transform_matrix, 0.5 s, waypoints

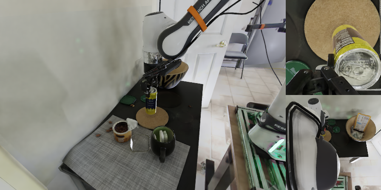R 527 22 163, 2 -1 -100, 25 97 -1, 58. Camera 320 563 540, 35 -75 -56, -91 -41 -2
matrix: -0.967 0.252 0.019 0.527 0.252 0.968 -0.011 0.022 -0.021 -0.006 -1.000 0.163; gripper: 0.058

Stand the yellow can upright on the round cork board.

matrix: -0.967 0.255 0.009 0.521 0.255 0.967 -0.008 0.021 -0.010 -0.006 -1.000 0.162; gripper: 0.018
